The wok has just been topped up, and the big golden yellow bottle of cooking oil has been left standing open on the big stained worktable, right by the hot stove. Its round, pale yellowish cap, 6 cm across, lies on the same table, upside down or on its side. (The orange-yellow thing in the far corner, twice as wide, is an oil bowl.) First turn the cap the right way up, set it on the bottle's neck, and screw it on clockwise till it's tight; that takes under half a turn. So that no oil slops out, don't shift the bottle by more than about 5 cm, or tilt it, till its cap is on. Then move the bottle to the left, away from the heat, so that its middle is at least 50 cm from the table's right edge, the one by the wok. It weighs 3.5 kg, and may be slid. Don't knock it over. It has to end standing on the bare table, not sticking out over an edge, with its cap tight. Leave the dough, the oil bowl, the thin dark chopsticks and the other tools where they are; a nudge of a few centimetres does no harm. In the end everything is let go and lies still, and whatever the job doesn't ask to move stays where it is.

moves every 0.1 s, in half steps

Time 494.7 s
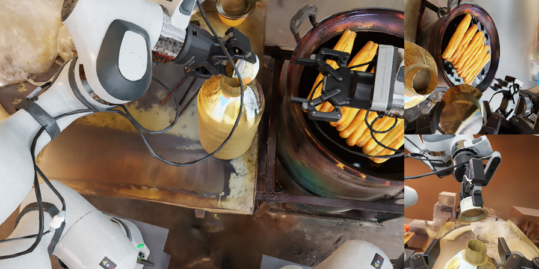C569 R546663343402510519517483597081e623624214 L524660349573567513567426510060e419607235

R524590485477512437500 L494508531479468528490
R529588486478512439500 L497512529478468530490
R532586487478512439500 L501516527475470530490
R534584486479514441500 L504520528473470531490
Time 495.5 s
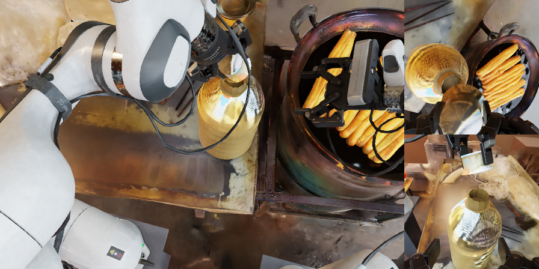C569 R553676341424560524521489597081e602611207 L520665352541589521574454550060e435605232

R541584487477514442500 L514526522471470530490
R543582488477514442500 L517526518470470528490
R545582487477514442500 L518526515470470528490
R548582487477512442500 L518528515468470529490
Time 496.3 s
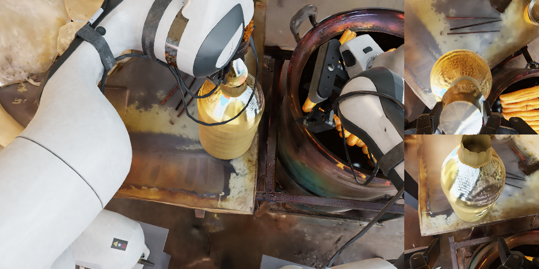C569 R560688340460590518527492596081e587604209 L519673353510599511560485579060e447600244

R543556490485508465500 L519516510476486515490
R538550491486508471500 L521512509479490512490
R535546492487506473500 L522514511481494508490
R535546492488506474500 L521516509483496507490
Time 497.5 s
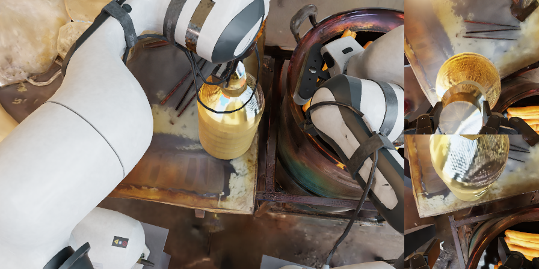C569 R564694339479597514531493595081e581602212 L519677353499600504550497586060e451598252

R522526495493502492500 L517504507490506499490
R513520495494500494500 L515506506490506499490
R505510497 L511506503493504499490
L505504502
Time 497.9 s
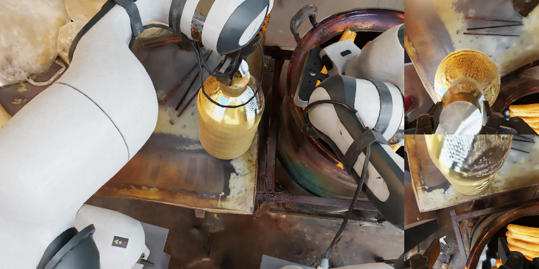C569 R566697338482598511531495595081e580601214 L521677354499600500551501586060e452598256

R500496500
R500492500 L497498495
R500494500 L496496493
R500494500 L494496494
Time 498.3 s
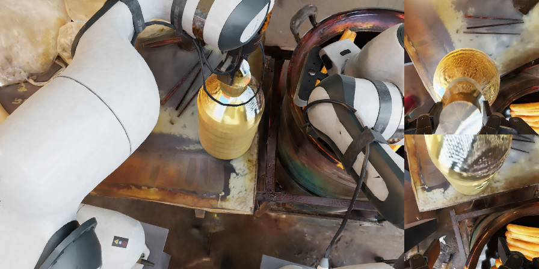C569 R566697339483598511531495595081e580601215 L522678355500600498552502585060e452598258

R499496498 L495496496
R498496496 L495496496
R498498496 L495496496
R498498496 L495496496
R498498496 L495498496
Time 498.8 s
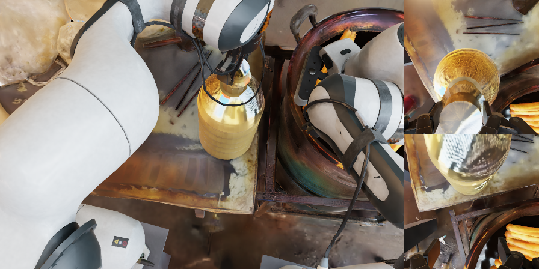C569 R566697339483598511531494595081e580601215 L522677355500600499552501585060e452598258

R498498496 L495500496
R498498496 L495502496
R498498496 L498506496
R498498496 L498506496
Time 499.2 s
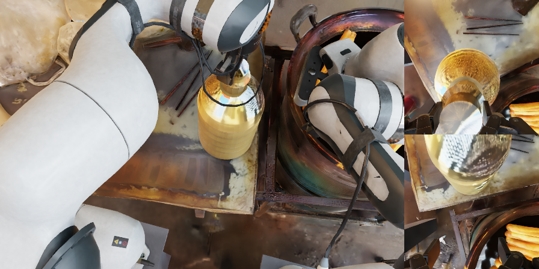C569 R566697339483598511531495595081e580601215 L521677354499600499552501585060e452598257

R498498496 L499506498
hold
hold
hold
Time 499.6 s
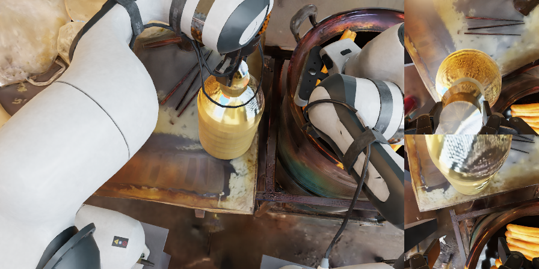C569 R566697338483598511531495595081e580601214 L521678354499600499552502585060e452598257

hold
hold
hold
hold
hold
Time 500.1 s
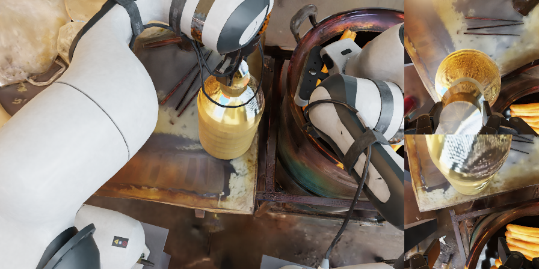C569 R566696338483598511531494595081e580601214 L521677354499600499552501585060e452598256

hold
hold
L501504502
L501508502
L501516502
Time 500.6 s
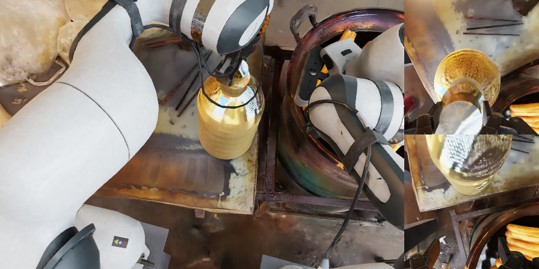C569 R566697338482598511531495595081e580601214 L521678354499600500552501585060e452598256

L501522502
L501528502
L503532501
L503534501
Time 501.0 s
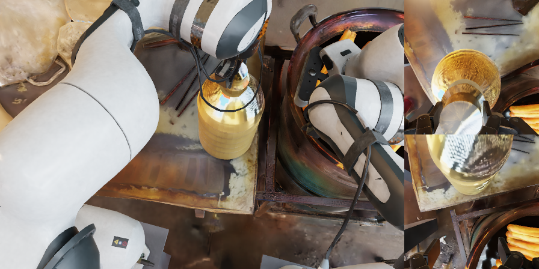C569 R566697338482598511531495595081e580601214 L521681355500600500552500585060e452598256

L500536500
L500534500
L500532500
L500530500
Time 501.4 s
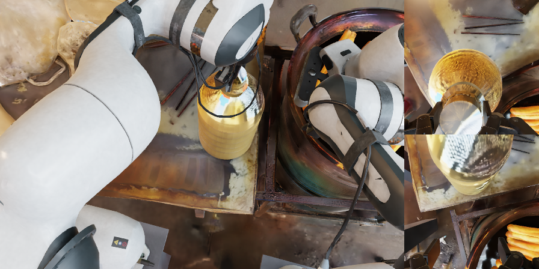C569 R566697338482598511531495595081e580601214 L521685355500600501552499585060e452598256

L500528500
L502530499
L500526500
L499522498
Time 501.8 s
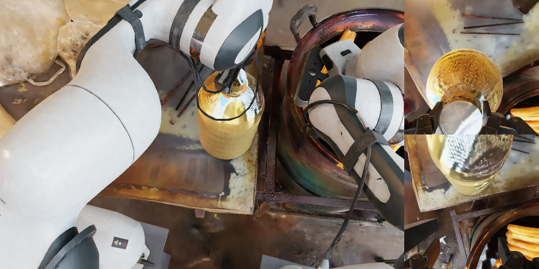C569 R566697338482598511531495595081e580601214 L521687355500600502553498585060e452598256

L499518498
L500516500
L502516499
L502514499
L500514500
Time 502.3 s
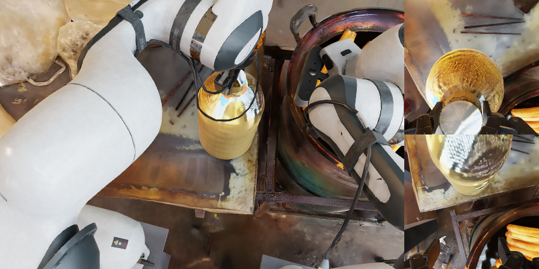C569 R566697338482598511531495595081e580601214 L521688355500600501553499585060e452598257

L500510500
L500506500
L500506500
L500506500
L500506500
L500506500
L500506500
L500506500
L500506500
L500506500
L500506500
R498510505500498504500 L500514500
R495518512500496509500 L500522500
R490532519500490516500 L500522500496510502490
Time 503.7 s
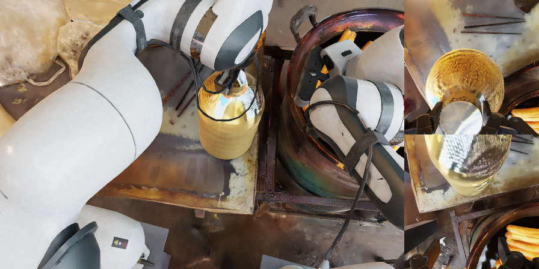C569 R566697338482598512531494595081e581601214 L521688355500600501553499585060e452598257

R485544527500486521500 L500522500496518502490
R481554536498484526500 L500522500496534502490
R480560543498482526500 L500522500496546502490
R480564547496482525500 L500522500496556502490
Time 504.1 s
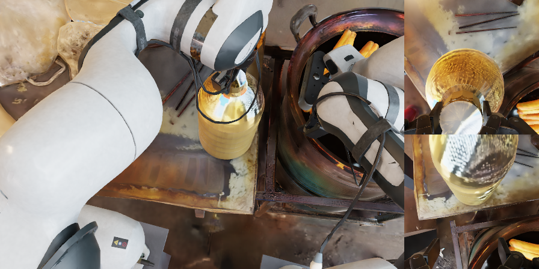C569 R563704340469594511524497597081e584601220 L521688355500600501566499575060e452598257

R482562551497482524500 L500522500496560502490
R484558554497484524500 L500522500496560502490
R489556559499484523500 L501522502496560502490
R491554562498484522500 L501522502496562502490
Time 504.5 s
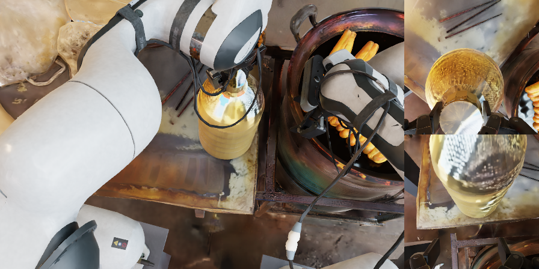C569 R560712344455589507517500599081e583599231 L521688355501600501585499553060e452597258

R493554563500484521500 L501522502497562504490
R493556563500482521500 L501522502497562504490
R492556561500482521500 L501522502498562505490
R493558563499482519500 L501522502498562505490
